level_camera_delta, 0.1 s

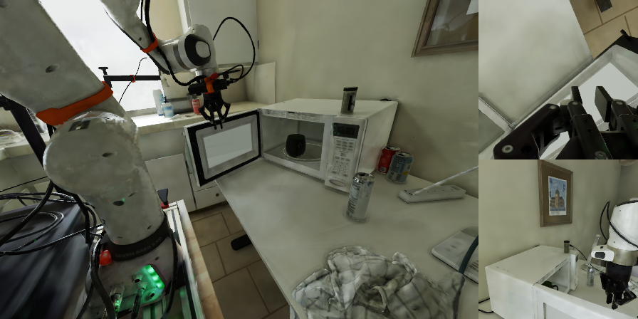R -105 181 752, 7 100 0, -100 7 6, 24. Camera 469, -4 42 91, 100 9 0

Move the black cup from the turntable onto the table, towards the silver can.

R565519453478477485504
